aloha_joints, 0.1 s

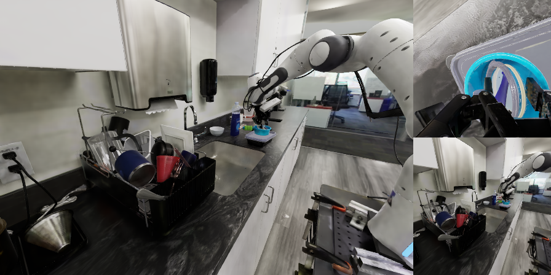R joints -38 49 0 -72 -25 122 3, 555 -536 138, -18 -33 -93, 45 81 -38, 45. Camera 247 570 441, 54 -77 -34, -82 -58 0
[-0.659, 0.847, -0.008, -1.260, -0.436, 2.127, 0.054, 0.51]

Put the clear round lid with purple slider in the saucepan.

[-0.654, 0.813, 0.002, -1.262, -0.433, 2.087, 0.046, 0.51]
